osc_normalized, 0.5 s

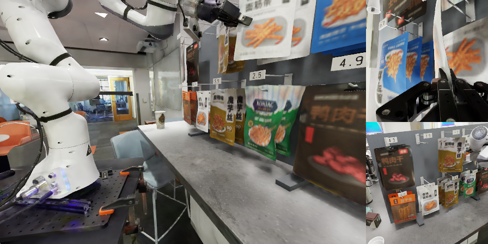R 599 -41 510, 76 -45 -46, 50 86 0, 7. Camera 316 -531 291, 13 97 -19, 99 -14 -3

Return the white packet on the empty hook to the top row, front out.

[0.001, 0.004, -0.001, 0.000, 0.000, 0.000, 0.84]
